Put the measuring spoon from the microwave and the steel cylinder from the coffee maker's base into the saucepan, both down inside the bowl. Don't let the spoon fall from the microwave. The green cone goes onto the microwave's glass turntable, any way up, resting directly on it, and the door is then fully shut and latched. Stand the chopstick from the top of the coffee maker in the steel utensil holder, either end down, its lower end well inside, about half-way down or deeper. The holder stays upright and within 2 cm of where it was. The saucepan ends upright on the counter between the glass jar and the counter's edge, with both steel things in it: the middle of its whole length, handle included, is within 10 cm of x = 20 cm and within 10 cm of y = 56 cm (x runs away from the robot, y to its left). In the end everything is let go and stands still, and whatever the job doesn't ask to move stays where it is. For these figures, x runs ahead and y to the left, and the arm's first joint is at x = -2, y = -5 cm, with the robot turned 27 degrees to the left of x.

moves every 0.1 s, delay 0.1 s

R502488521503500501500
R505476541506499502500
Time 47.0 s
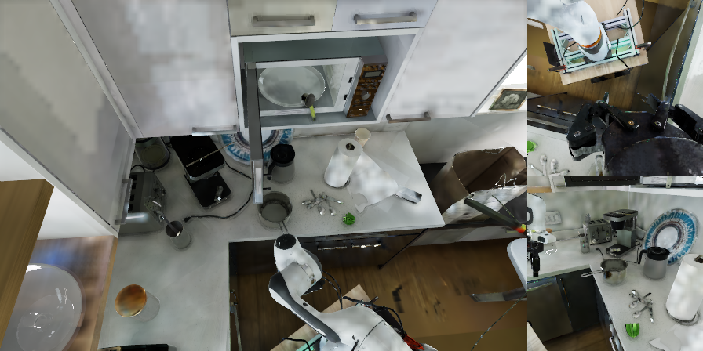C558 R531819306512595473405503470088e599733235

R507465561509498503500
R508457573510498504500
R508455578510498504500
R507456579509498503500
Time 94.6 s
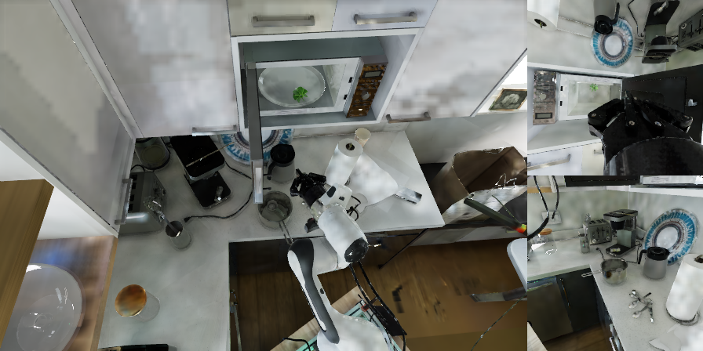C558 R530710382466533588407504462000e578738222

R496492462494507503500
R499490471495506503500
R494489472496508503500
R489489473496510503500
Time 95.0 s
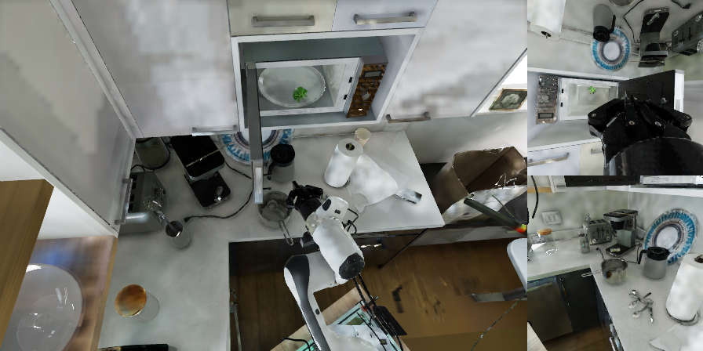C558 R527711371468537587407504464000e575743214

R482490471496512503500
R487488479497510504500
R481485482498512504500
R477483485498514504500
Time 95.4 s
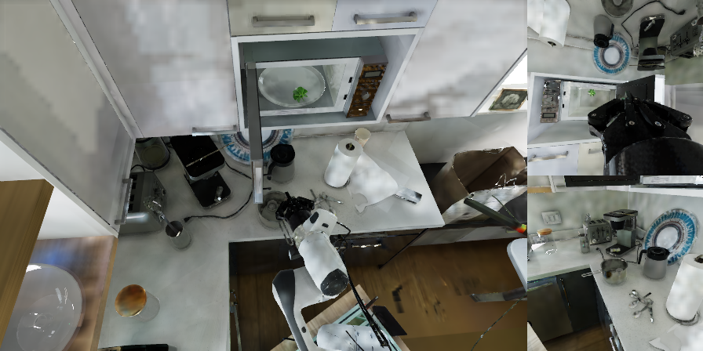C558 R520713362474540588405504470000e570749209

R469482486498515504500
R475479490499513505500
R472477493500514505500
R470476494500515505500
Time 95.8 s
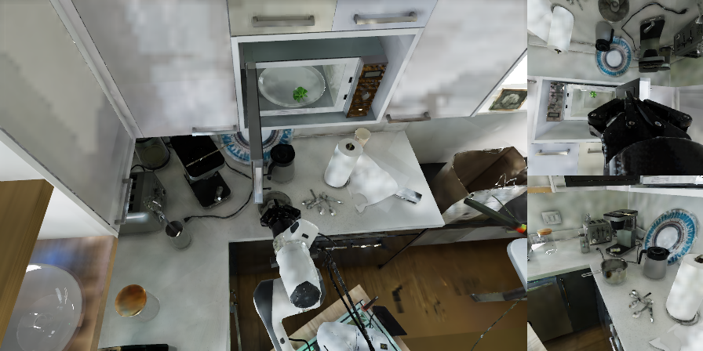C558 R511715357484541590402505480000e561754207

R462476494500516505500
R470475495501513505500
R468474496502514505500
R466473497502515506500
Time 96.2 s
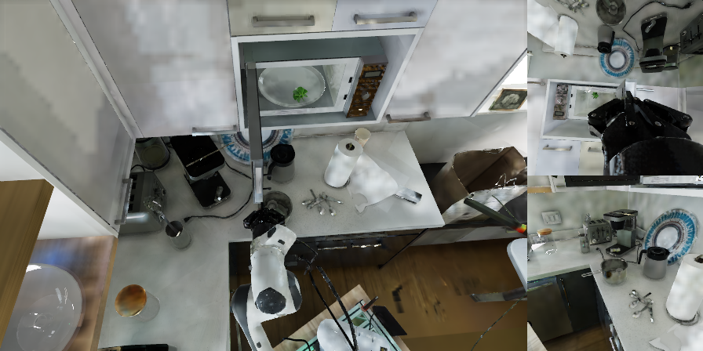C558 R501717355495542591400505492000e552757209

R459473496502517506500
R467471497502514506500
R474470511503515505500
R481469525504515505500
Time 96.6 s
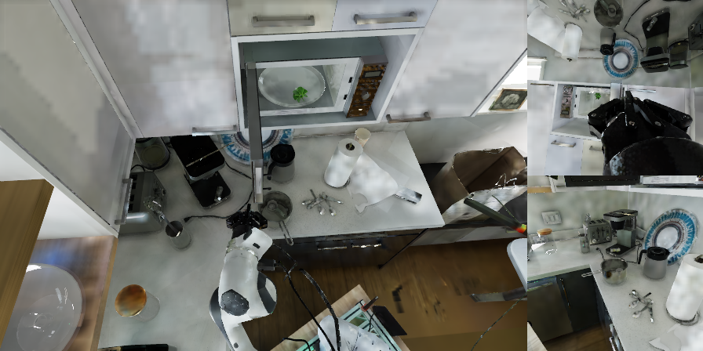C558 R490718354506541591400506504000e542759213

R484469533504516506500
R488469535504513506500
R492467531504510506500
R496466524503507507500
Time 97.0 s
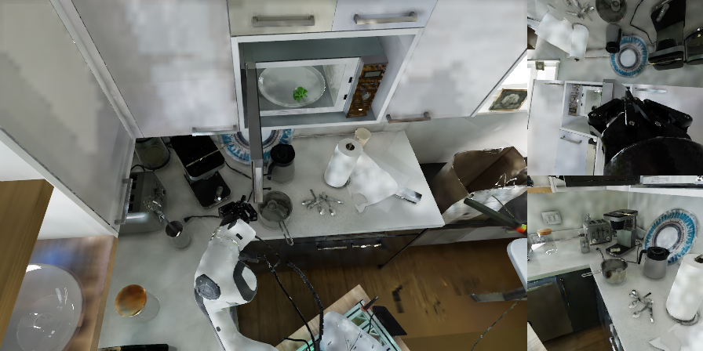C558 R486719366521538590402507520000e531761223

R497465516502504508500
R496466511502503508500
R495466507502502508500
R495467506502502507500
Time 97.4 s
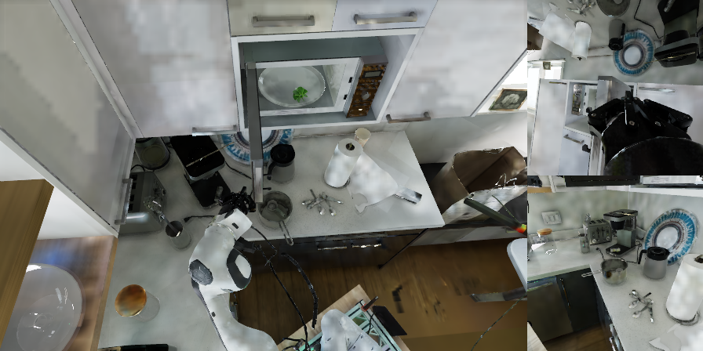C558 R487719371525538589403507524000e527761229

R495468506502501507500
R496468506503501507500
R496468506503502507500
R496467504503501507500
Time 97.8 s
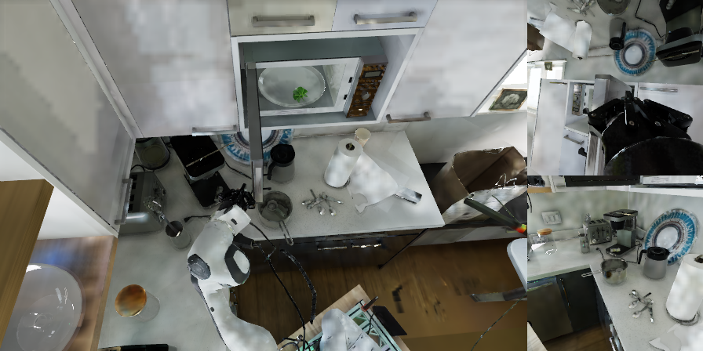C558 R487719374527538589404507526000e526760232

R495467501503501507500
R495467498503500507500
R495467496502500508500
R495468496502500508500
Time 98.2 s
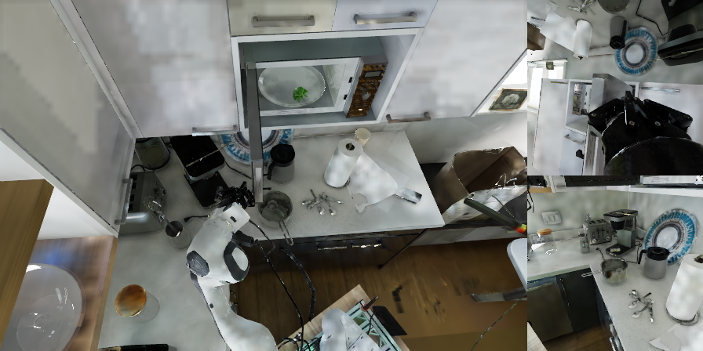C558 R487719376528537589404507527000e525760234

R496468496502499508500
R495469496502498506500
R493473496502498505500
R491479494502498503500
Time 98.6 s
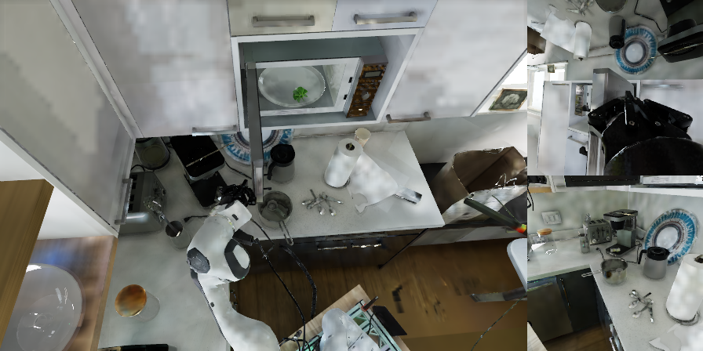C558 R488714376527538588404502529000e526757235

R490486494502498501500
R491493494
R494499496
R497502498
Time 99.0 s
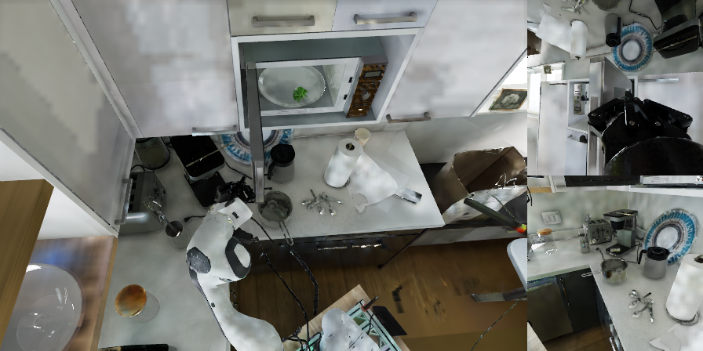C558 R486710375524538589404499527000e528755237

R499504499
R500504500
R501503500
R502502500
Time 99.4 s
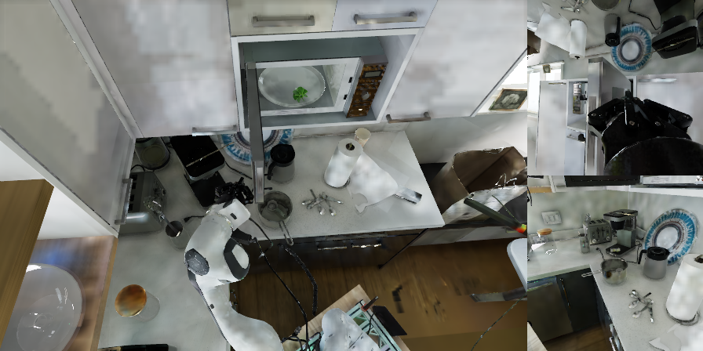C558 R485710374524538589404500526000e528755237

R503502501
R503502501
R503501501
hold
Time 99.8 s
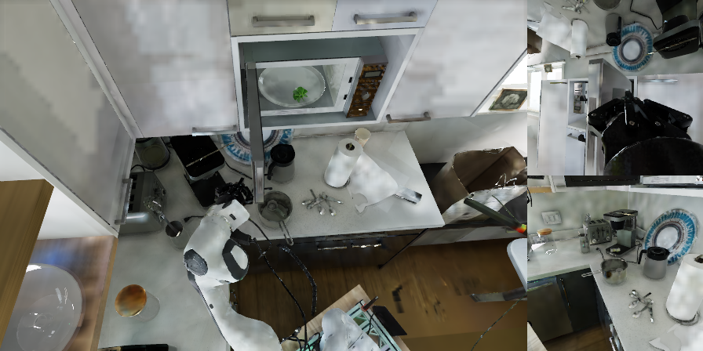C558 R485711374526537589404501527000e527756237

hold
R500498500
R500498499
R500498499
R500498499
hold
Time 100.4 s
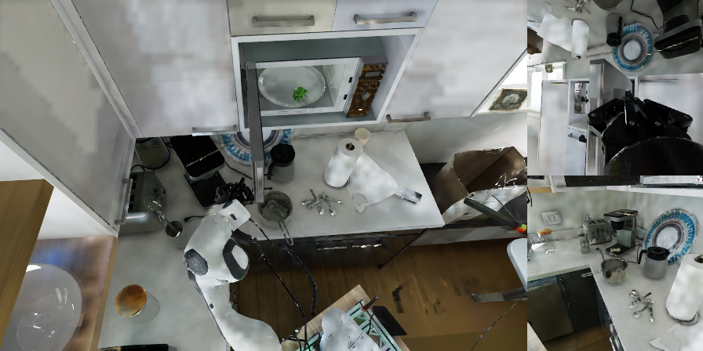C558 R486711374526537589404501528000e527756236

hold
hold
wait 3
R514501500499498501500
R529501500499497501500
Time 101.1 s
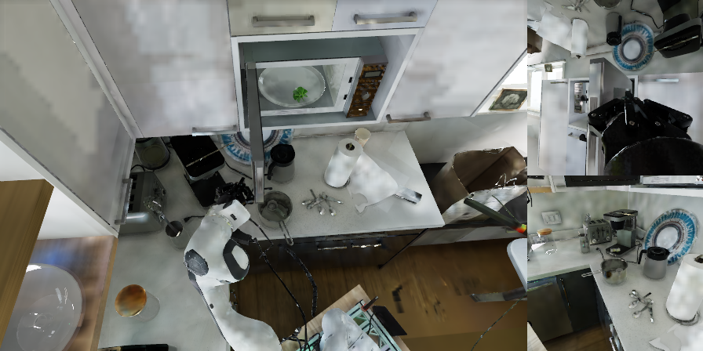C558 R486710374526537590404500527000e528756235

R542501501499496500500
R534503500499496499500
R536504502498495499500
R537505505498495499500
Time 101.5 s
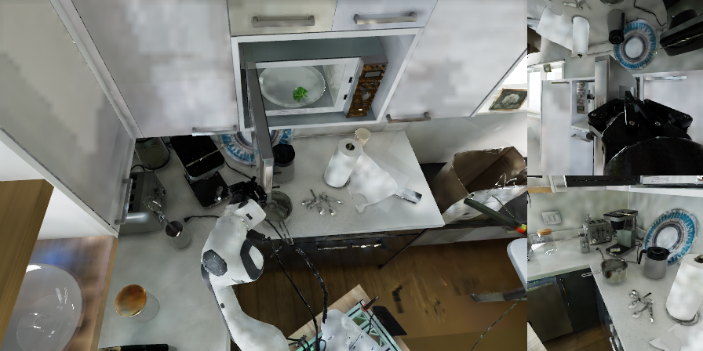C558 R498709375523536590403498525000e532755230

R542505507498495499500
R532505507498495499500
R532506509498495499500
R533506511498494499500
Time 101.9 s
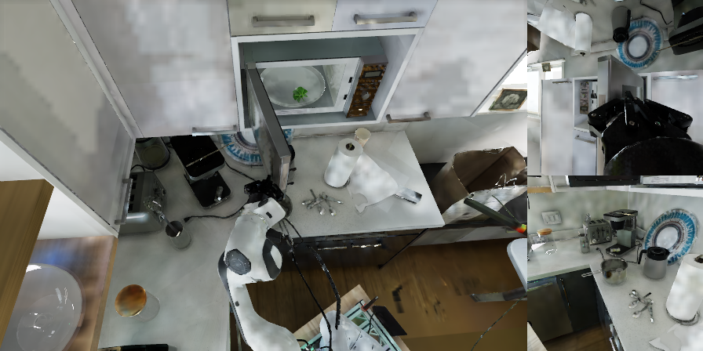C558 R508709376521536591403498524000e535754227

R537506514498493499500
R528506512497494499500
R528507516497493499500
R529506519497493499500
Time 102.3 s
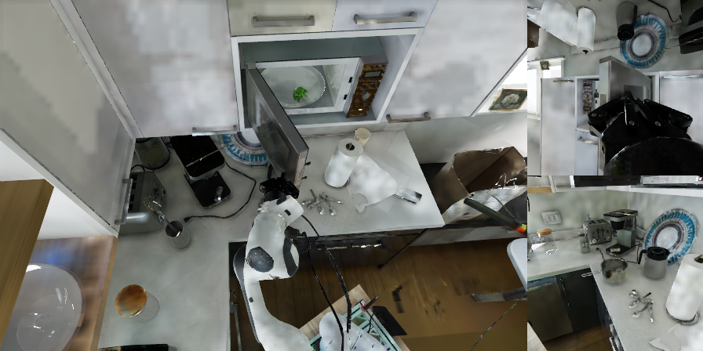C558 R520709379520535592402499521000e539752224

R533506522497493499500
R524506519497494500500
R525506522497493500500
R525505524497493500500
